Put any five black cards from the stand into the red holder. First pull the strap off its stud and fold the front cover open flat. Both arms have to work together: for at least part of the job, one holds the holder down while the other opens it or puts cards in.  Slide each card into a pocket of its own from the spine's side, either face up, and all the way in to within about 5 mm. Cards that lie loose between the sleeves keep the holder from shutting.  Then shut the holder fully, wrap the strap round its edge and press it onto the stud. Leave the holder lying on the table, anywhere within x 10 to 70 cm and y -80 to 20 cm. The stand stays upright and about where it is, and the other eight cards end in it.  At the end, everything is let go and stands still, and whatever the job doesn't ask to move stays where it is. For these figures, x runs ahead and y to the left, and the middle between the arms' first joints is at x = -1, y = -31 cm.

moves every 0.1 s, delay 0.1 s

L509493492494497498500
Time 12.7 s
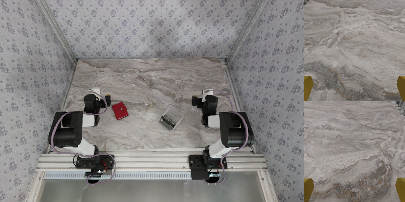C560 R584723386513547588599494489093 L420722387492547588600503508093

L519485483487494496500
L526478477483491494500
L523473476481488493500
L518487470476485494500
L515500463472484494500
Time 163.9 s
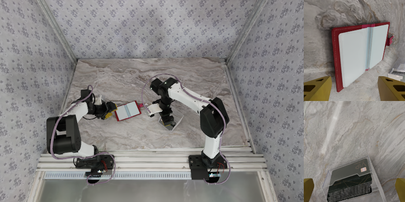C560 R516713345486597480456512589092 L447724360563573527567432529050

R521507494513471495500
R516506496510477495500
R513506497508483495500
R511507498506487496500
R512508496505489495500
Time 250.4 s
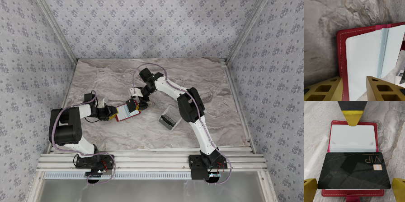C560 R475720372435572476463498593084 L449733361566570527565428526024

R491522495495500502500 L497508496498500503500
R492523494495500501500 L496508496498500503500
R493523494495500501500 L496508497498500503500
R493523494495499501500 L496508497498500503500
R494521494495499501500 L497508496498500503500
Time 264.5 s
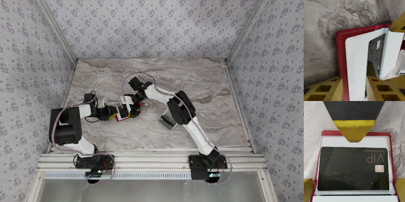C560 R462732366437574476463499593092 L449733361566570527565428525023

R501505500 L496508496497499504500
R501505500 L496508496497499503500
R501504500 L496508496497499503500
R501504500 L496508496497499503500
R501504500 L496508496497499503500
R501504500 L496508496497499504500
R501504500 L496508496497499503500
R501504500 L496508496497499503500
R501504500 L496508496497499503500
R501504500 L496508496497499504500
R501502500 L496508496497499503500
L496508496497499503500
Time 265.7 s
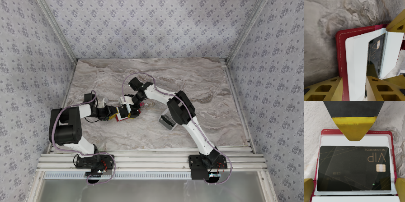C560 R462733366437574475463500593092 L449733361567570527565428525023

L496508496497499503500
L496508496497499504500
L496508496497499503500
L496508496497499503500
R501501500 L496508496497499503500
L496508496497499503500
R501501500 L496508496497499503500
R501500501 L496508496497499503500
R501500501500500500495 L496508496497499503500
R501500501500500500495 L496508496497499503500
R501500501500500500495 L496508496497499503500
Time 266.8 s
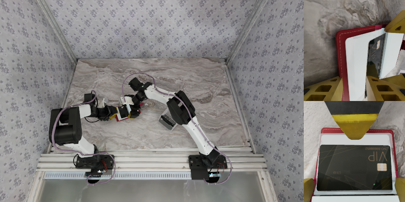C560 R462734366438574475464500593090 L449733361567570527565428525023

R501500501500500500495 L496508496497499503500
R501500501500500500495 L496508496497499503500
R500500501500500500495 L496508496497499503500
R500500500 L496508496497499503500
L496508496497499503500
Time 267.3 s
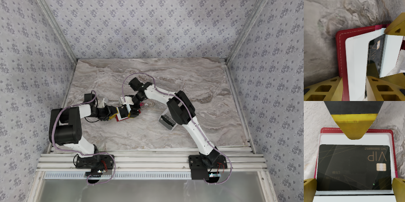C560 R462734366438574476464500593084 L449733361566570527565428525023

R500500500500500500508 L496508496497499503500
L496508496497499503500
L496508496497499503500
L496508496497499503500
L496508496497499504500
L496508496497499503500
L496508496497499503500
L496508496497499503500
L496508496497499504500
L496508496497499503500
L496508496497499503500
L496508496497499503500
L496508496497499503500
L496508496497499503500
L496508496497499504500
L496508496497499503500
R499499500500500499500 L496508496497499503500
R497499500501500498500 L496508496497499503500
R496498500502500496500 L496508496497499504500
R494497500503500495500 L496508496497499503500
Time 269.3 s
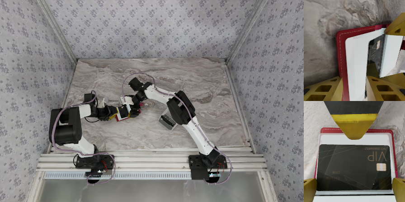C560 R462733366438575476464500593084 L449733361567570527565428525023

R494497499503500494500 L496508496497499503500
R493498498503500493500 L496508496497499503500
R495497498503500495500 L496508496497499504500
R496498498502500497500 L496508496497499503500
R497498498 L496508496497499503500
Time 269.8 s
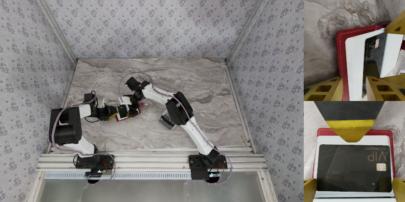C560 R461733367443579478464500593084 L449733361567570527565428525023

R496497498 L496508496497499503500
R496498498 L496508496497499504500
R496498498 L496508496497499503500
R497498498 L496508496497499503500
R497498498 L496508496497499504500
R497498498 L496508496497499503500
R497498499 L496508496497499503500
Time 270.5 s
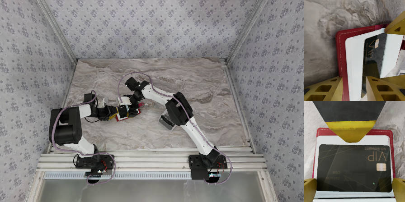C560 R461733366444580479464500593084 L449733361567570527565428525023

R497498499 L496508496497499503500
R498498498 L496508496497499504500
R498499498 L496508496497499503500
R499499499 L496508496497499503500
R499499499 L496508496497499503500
R499499499 L496508496497499503500
R499499499 L496508496497499503500
R499499499 L496508496497499504500
R499499499 L496508496497499503500
L496508496497499503500
L496508496497499503500
L496508496497499503500
R498499498 L496508496497499504500
R497499497500498500500 L496508496497499504500
R496499497 L496508496497499503500
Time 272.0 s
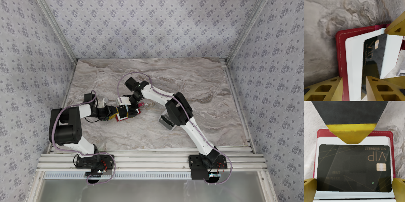C560 R461733366444580479464500593084 L449733361567569527565428525023

R495499497500499498500 L496508496497499503500
R496499497 L496508496497499504500
R497499497 L496508496497499504500
R497499497 L496508496497499503500
R497499497 L496508496497499503500
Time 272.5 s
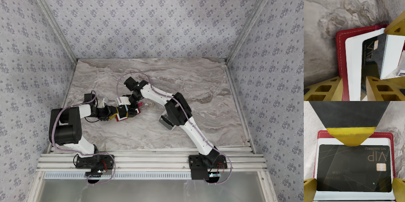C560 R460733366445581478463500593084 L449733361567569527565428525023

R497499497 L496508496497499504500
R497499497 L496508496497499504500
R497499497 L496508496497499503500
R497499498 L496508496497499503500
R497499498 L496508496497499503500
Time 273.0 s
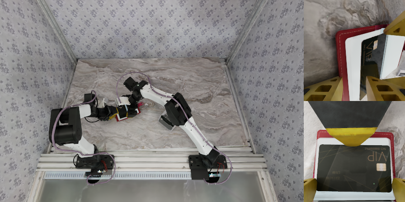C560 R460733366446582479463500593084 L449733361567569527565428525023

R498499498 L496508496497499503500
R498499498 L496508496497499503500
R498499498 L496508496497499503500
R498499498 L496508496497499504500
R498499498 L496508496497499503500
R498499498 L496508496497499503500
R498499498 L496508496497499504500
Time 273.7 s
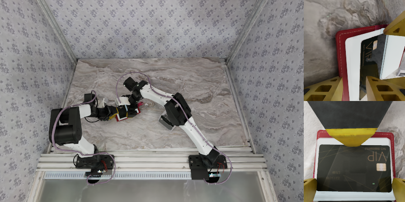C560 R460733366447582479463500593084 L449733361567569527565428525023

R498499498 L496508496497499504500
R498499499 L496508496497499503500
R498499499 L496508496497499503500
R499499499 L496508496497499503500
R498499499 L496508496497499503500
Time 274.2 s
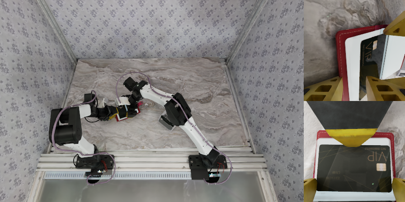C560 R460733366447582479463500593084 L449733361566570527565428525023

R499499499 L496508496497499503500
R499499499 L496508496497499503500
L496508496497499503500
L496508496497499503500
L496508496497499503500
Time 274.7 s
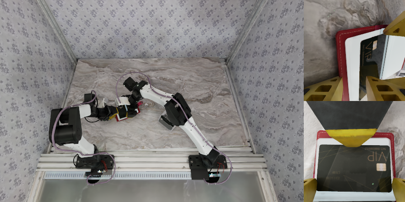C560 R460733366447582479463500593084 L449733361566570527565428525023

L496508496497499503500
L496508496497499503500
L496508496497499503500
L496508496497499503500
L496508496497499503500
L496508496497499503500
L496508496497499503500
L496508496497499503500
R500499500500500501514 L496508496497499503500
R501500501500500501508 L496508496497499503500
R504501503501500500505 L496508496497499503500
R515505514503503496500 L496508496497499503500
R523506525504506493500 L496508496497499503500
